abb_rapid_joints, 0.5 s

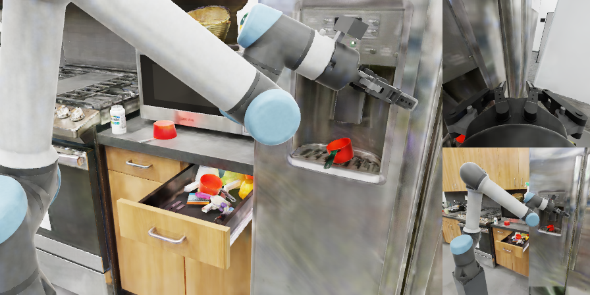R joints -229 -76 114 -193 -98 3, 516 -448 322, 48 -77 -42, -85 -53 1, 48. Camera -221 -554 496, 78 51 -37, 55 -84 0
MoveAbsJ [-229.2,-75.9,113.8,-192.7,-98.3,3.3], vmax, fine, tool0;
g_MoveTo 48.0;

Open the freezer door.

MoveAbsJ [-229.4,-73.4,111.7,-193.3,-98.1,3.2], vmax, fine, tool0;
g_MoveTo 42.9;
